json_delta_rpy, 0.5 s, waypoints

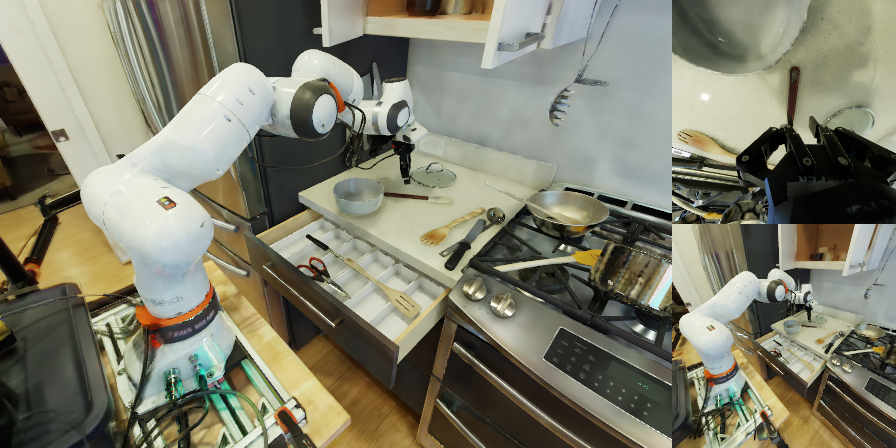R 820 127 78, 20 -7 -98, 79 60 12, 34. Camera -47 -517 627, 52 63 -58, 76 -65 -3

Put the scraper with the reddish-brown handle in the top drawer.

{"arm": {"position": {"x": 5.8, "y": -14.0, "z": -62.8}, "rotation": {"roll": -1.9, "pitch": 0.1, "yaw": -1.9}}}
